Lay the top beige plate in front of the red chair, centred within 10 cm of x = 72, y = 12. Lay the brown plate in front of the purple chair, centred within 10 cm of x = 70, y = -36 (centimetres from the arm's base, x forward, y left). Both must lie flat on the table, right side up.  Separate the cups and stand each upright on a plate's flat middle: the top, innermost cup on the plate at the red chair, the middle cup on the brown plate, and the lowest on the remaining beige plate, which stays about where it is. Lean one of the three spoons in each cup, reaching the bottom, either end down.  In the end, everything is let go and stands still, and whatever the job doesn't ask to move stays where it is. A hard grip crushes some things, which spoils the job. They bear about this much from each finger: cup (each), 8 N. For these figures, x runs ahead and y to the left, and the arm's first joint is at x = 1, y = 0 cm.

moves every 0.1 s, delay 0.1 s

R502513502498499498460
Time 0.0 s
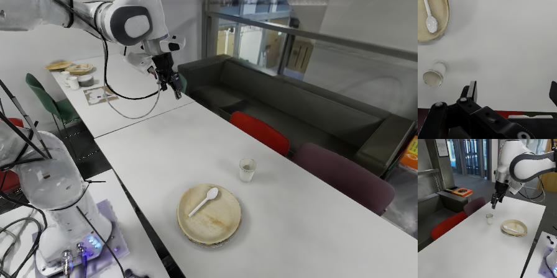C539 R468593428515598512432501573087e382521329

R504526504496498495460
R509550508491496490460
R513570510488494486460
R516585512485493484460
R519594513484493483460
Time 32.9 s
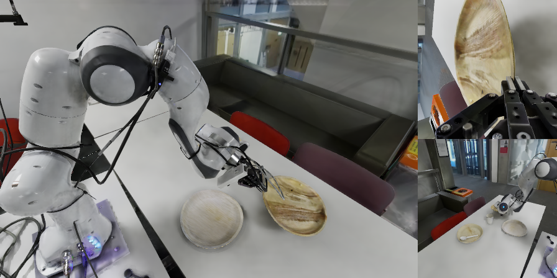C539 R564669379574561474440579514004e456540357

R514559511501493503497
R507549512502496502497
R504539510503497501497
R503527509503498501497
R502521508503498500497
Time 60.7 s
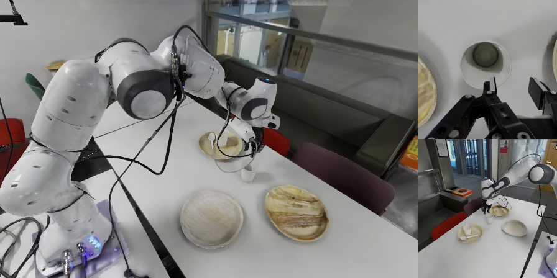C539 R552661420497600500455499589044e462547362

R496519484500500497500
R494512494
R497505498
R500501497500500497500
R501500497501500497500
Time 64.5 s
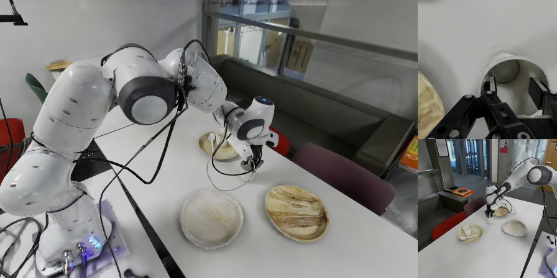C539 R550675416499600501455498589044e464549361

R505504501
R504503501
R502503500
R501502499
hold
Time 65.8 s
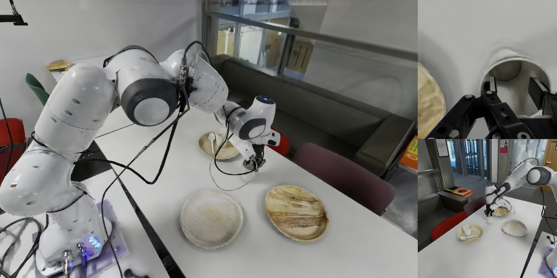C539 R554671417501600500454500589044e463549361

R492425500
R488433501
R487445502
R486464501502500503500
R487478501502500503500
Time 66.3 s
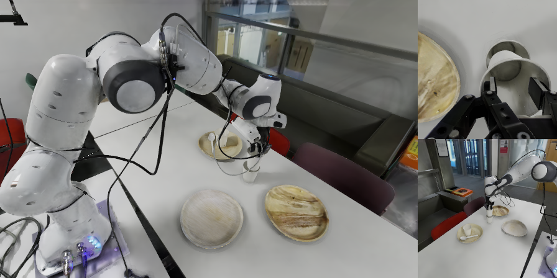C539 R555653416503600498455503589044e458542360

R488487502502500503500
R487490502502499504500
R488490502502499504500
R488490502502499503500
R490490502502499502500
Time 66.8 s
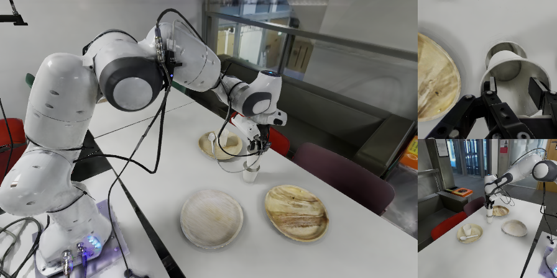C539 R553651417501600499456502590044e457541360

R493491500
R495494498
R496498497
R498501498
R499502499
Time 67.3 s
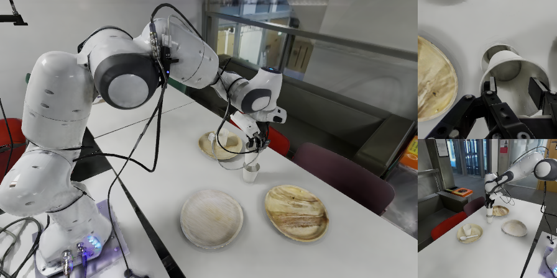C539 R552648416500600500455500589044e455540359

R500502501
hold
R502500501
R502500501
R502500501
R502500501
R502500501
R502500501
R510502493500503500500
R518504485500506500500
R532507470500512500500
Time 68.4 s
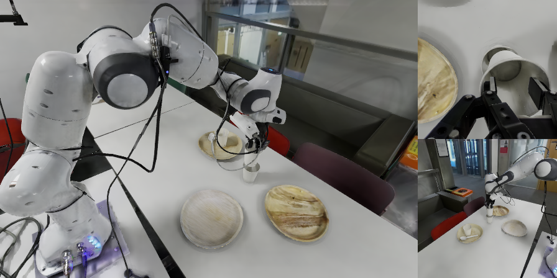C539 R552648415500600500455500590044e456540358

R545510459500516500500
R556515451500521500500
R561518448500523501500
R563520448500524502500
R563521449500524502500
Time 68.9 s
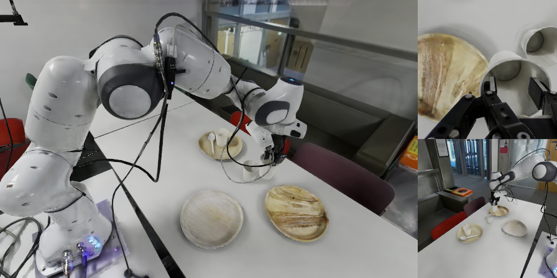C539 R569650395502600500476500597044e462546354

R563521450500524502500
R563522451500524503500
R556532458500522503500
R551541464499519502500
R536551479499514502500
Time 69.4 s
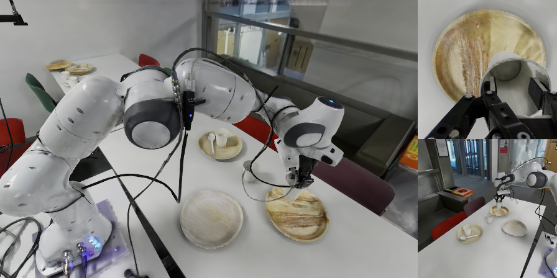C539 R589657375501600501502499600044e473561351

R523555492499509502500
R513547501499506502500
R508536504499504501500
R507525504498504500500
R507519504498503500500
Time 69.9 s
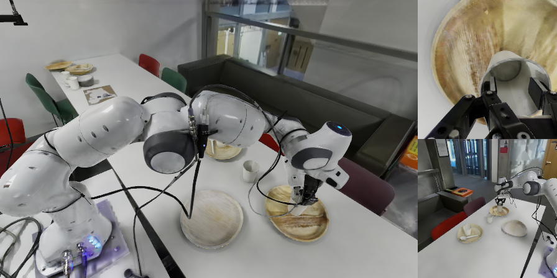C539 R594672372499600502507498600044e479574350

R506513504498503500500
R505510503498503500500
R504509503498503500500
R503508503498503500500
R503508503498503500500
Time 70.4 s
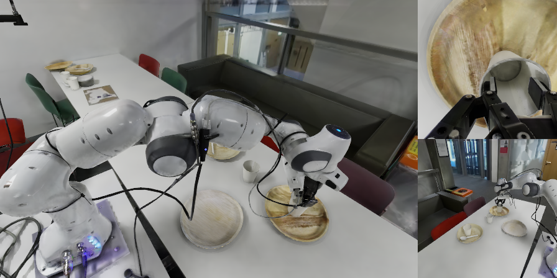C539 R594673372500600502507498600044e480577351

R503508503498503500500
R502507502498502500500
R502505501
R501503499499501500486
R500500498499500500486
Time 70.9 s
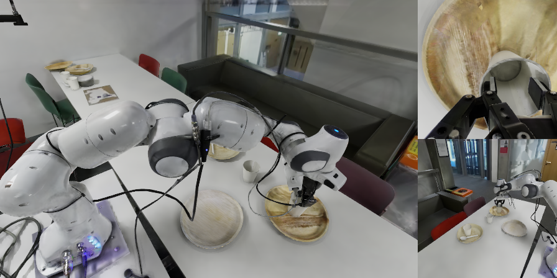C539 R595676373500600500510500600042e480579352

R499498498500500501489
R498498498
R498498499
R500500500500500500500
R500500500
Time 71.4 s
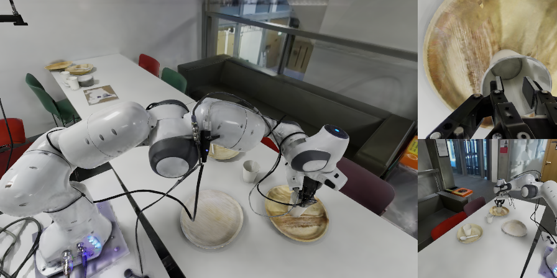C539 R596675373500600500510500600030e480579352

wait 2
R500487500
R500474500
R492461507500498500500
R483452514500497501500
R461460533500492501500
R440473550500488502500
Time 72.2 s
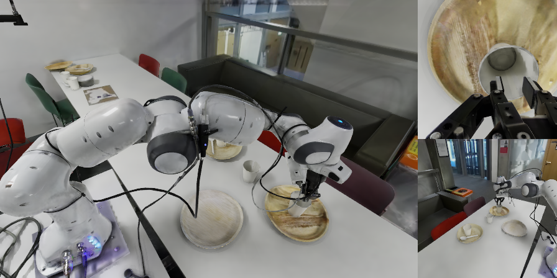C539 R596665376502600500508500600030e478573354

R424485562500484502514
R416492566500482501514
R412494564499481501511
R411494560499481500500
R416496553499482499500
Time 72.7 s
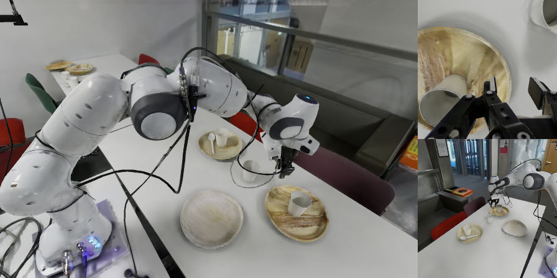C539 R572662404498600501490498600044e469556360

R422499548498482498500
R442511529498486498500
R460521514498490497500
R478518500499494497500
R488512494499496497500
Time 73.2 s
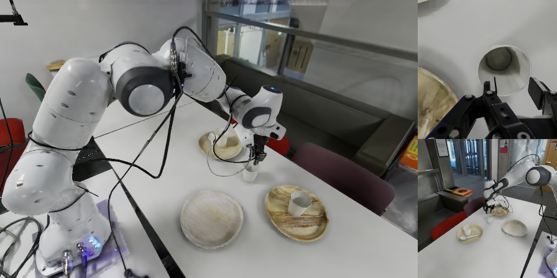C539 R553667418497600501477499597044e461548365

R494503494499496497500
R497499495499497497500
R497498496499497497500
R497498496500497497500
R496497497500497498500
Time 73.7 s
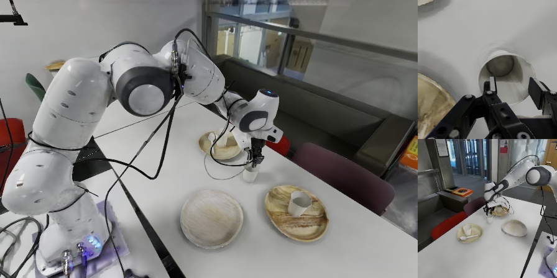C539 R553668417499600500476500597044e461547364

R495497497
R495496499
R497497500
R499499501
hold
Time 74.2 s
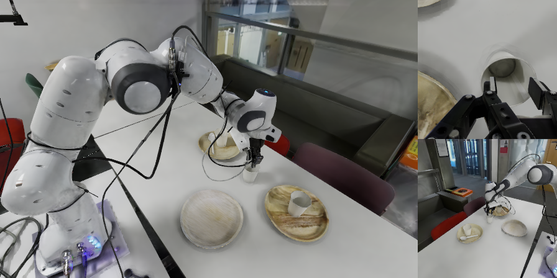C539 R551667416500600500475500597044e460546364

R501502501
R501502501
R501502501
R502502501
R502501501
R502501501
R501501501
R501501502
R505504501
R508506501
R509512501
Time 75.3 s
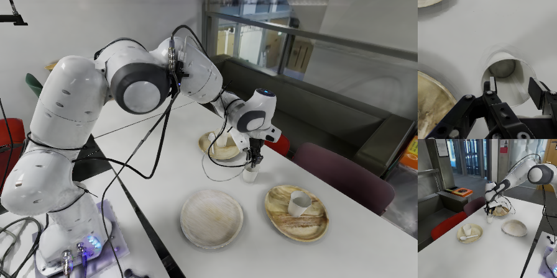C539 R551667416500600500474500597044e460546363

R510517502
R508516502
R507516501
R507514501
R506513500
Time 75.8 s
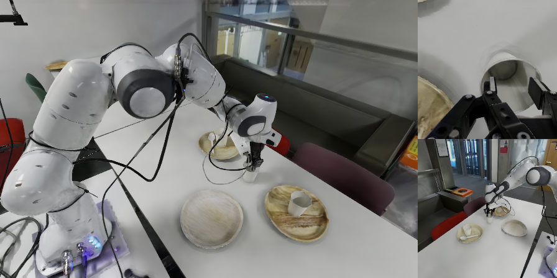C539 R552672416499600501474499597044e462549364

R506512500
R506509499
R506508499
R506508499
R506509498
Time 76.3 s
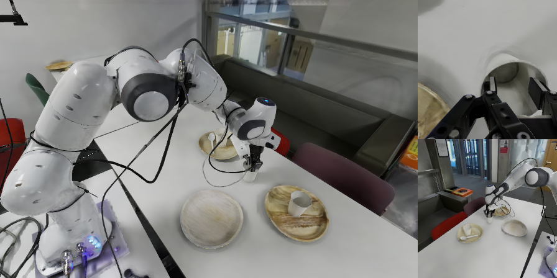C539 R552676417499600501474498597044e464551364

R505509498
R505508498
R505506498
R505505498
R505504498
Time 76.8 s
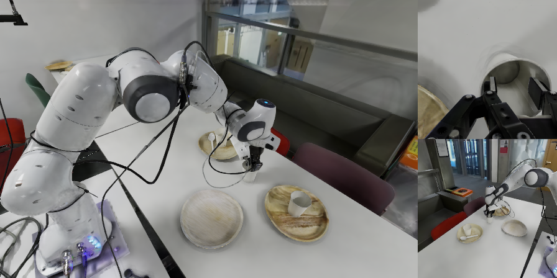C539 R552677417499600502474498597044e464551364

R505504498
R504503498
R502503499
R500502500
R499502500
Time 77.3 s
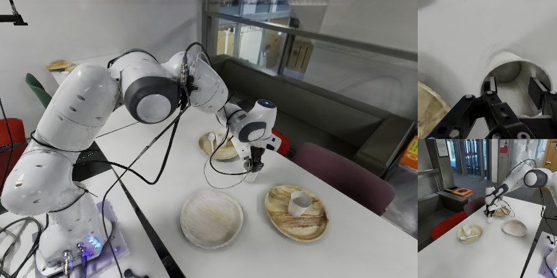C539 R554678416500600501474499597044e465552365

hold
hold
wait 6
R499492500
R499482500
R499468500
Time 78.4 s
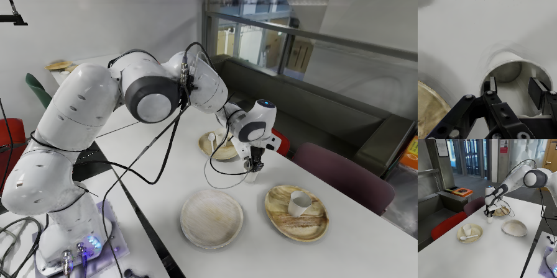C539 R554678416500600500474500596044e464552365

R499454500
R499449501
R497449501
R495461502
R493473502
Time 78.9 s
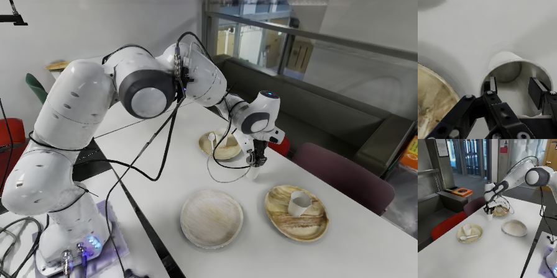C539 R555667416500600498474502597044e462549365

R493482502
R493487502
R493487503
R493487503
R493487502
R494489500
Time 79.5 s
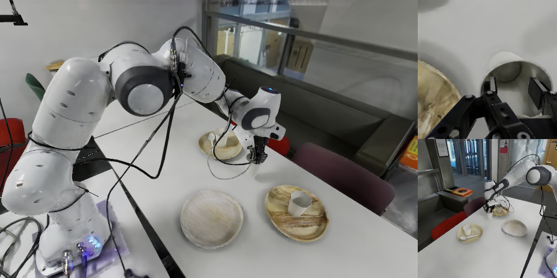C539 R555665417500600499474501597044e461547364

R495493499
R497498498
R499501498
R500503499
R501502500
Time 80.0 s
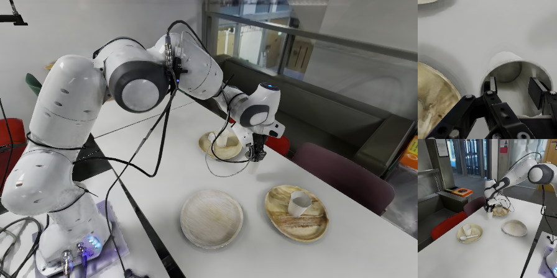C539 R553662416499600500474500597044e459545363

R502501501
R503501502
R503501502
R503501502
R503501501
R503501501
R503501501
R495501492500504499500
R488501483500508499500
R472501466500516499500
R459499451499523499500
R446497438499528499500
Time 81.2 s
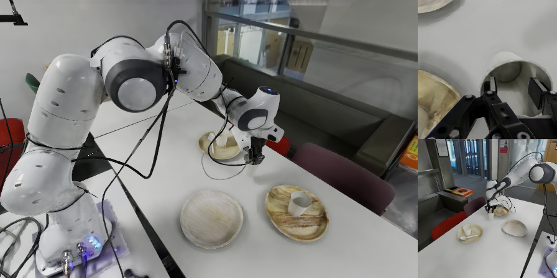C539 R550664410499600501484498599044e456541361

R438494431498531499500
R433492428498533499500
R431492427498534499500
R430492428499534498500
R431493430499534498500
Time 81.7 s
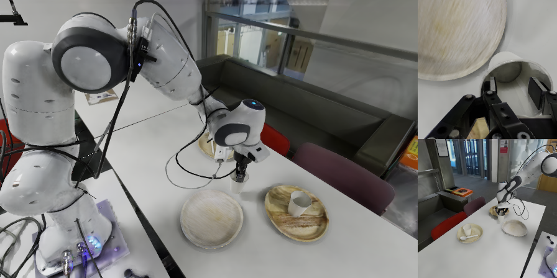C539 R530665386498600500521500598044e443530354

R434495434499532498500
R437497438499531498500
R453510456500523498500
R468523473500516498500
R482526488500509498500
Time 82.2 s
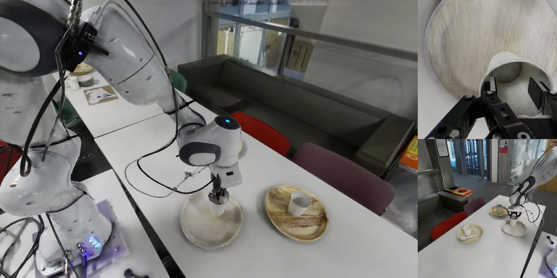C539 R512667365499600500550500587044e431523349

R492526496500506499500
R498522499500505499500
R501519500500504499500
R502513500500504499500
R502508500500503500500
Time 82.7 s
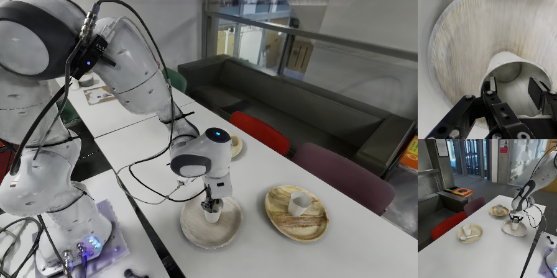C539 R509675364500600500552500585044e433524349

R502504500499503500500
R503501500
R503501500
R503501500
R503501500
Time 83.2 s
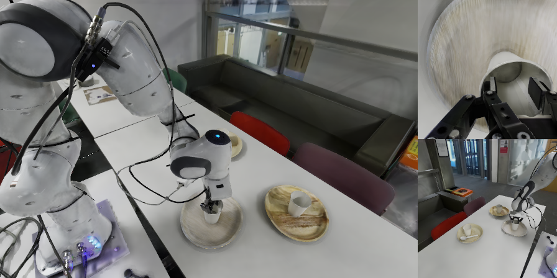C539 R509676363499600500554500584044e435524349

R503501501
R502501500499500499486
R501501500499500500486
R500501499500500500489
hold
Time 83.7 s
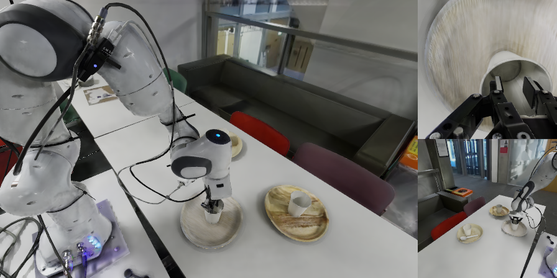C539 R510676364500600500555500584030e435524350

hold
R500500500
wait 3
R500488500
R500475500
R499461509501502501500
R495450517501504502500
R492459543503511503500
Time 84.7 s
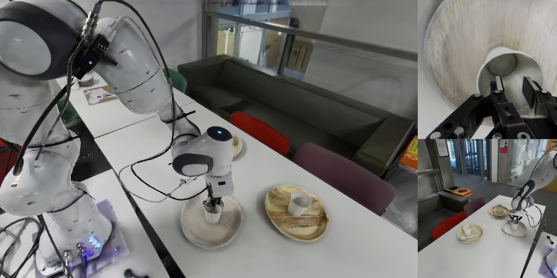C539 R512670365501600500556500583030e432523350

R488472568505517504500
R485487588507521505511
R485496596507523507511
R487501597507525507508
R491503596508525508500
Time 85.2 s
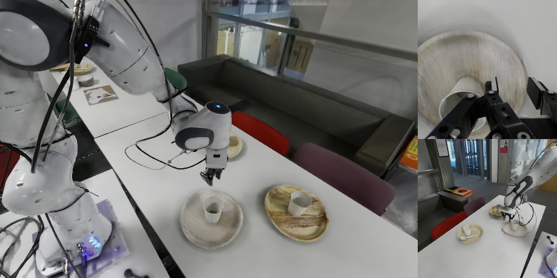C539 R509663394500600507574495568041e428522354

R493505596508526508500
R494506596508526508500
R495506596508526508500
R495506597508526508500
R496506598508526507500
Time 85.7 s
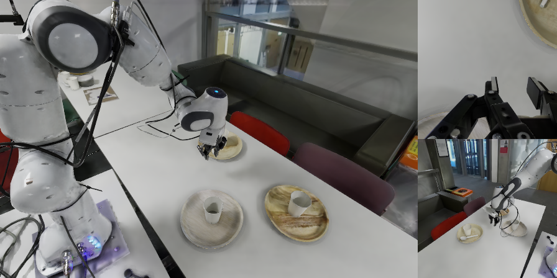C539 R506664428497598517591495541041e434527364

R497506599508526507500
R498506594508525506500
R498506589508523506500
R499505571506519505500
R500505556505515504500
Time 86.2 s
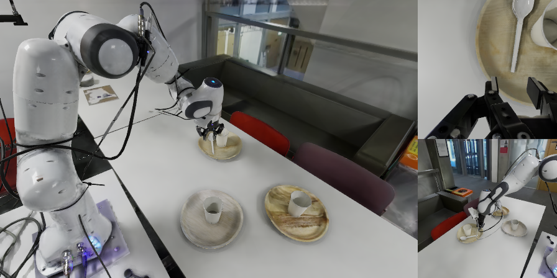C539 R504665461498597526599498514041e439534375

R502503534503510503500
R503502518502506502500
R502500509502504502500
R501499505501503502500
R499498504501503502500
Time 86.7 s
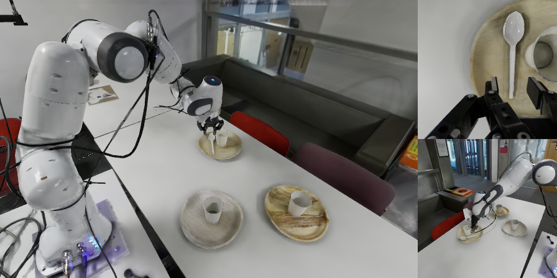C539 R505666468499596528600499507041e441538380

R497498504
R496499504
R497499502
R498500501
hold
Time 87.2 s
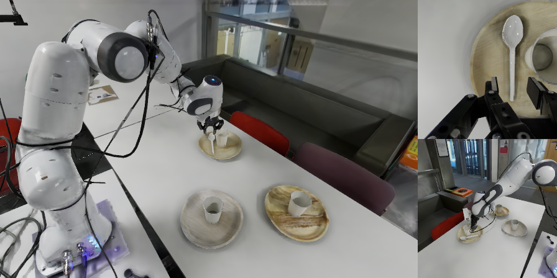C539 R505666470499596529600500505041e441538380

hold
hold
hold
hold
hold
R503510498504499500477
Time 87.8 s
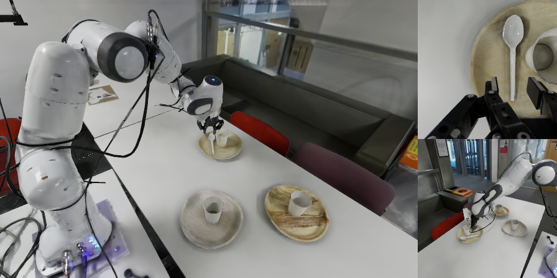C539 R505666470498596529600500505041e442539380

R506521497508500500477
R511533495512499500480
R515539493514499499491
R514535492512498498500
R511530495509498497500
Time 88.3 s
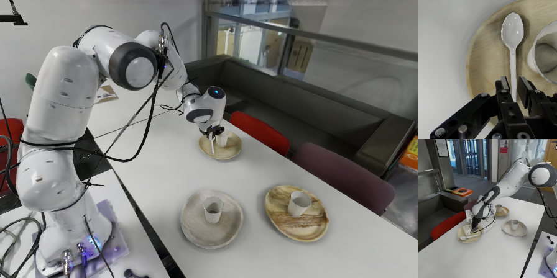C539 R508676468496592539600503503018e448543379

R507523499507498497500
R504515504506498497500
R503512506505498497500
R504510506504498496500
R505509505503499496500
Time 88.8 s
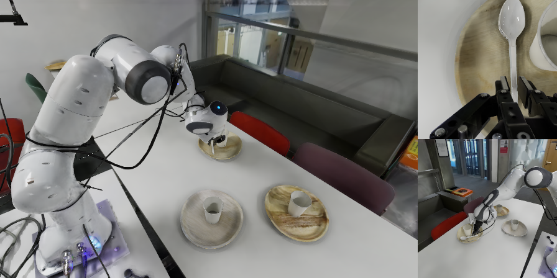C539 R508684468495590543600503504018e455549378

R504508505502499497500
R504506504502499497500
R504505504502499497500
R504504503502498496500
R504504503502498496500
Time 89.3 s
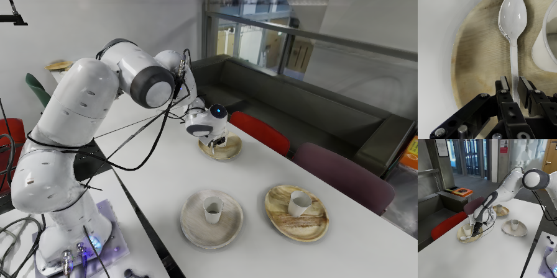C539 R508687468495590544600504503018e457551379

R504504503502498496500
R503502502502499496500
R503501502502499496500
R502500502502499497500
R502500501502498497500
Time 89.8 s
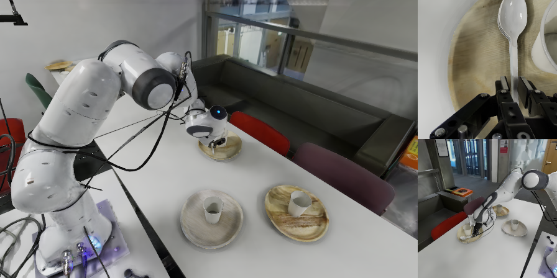C539 R509688469496590544600503503018e458552379

R502500501502498497500
R502500501502498497500
hold
hold
hold
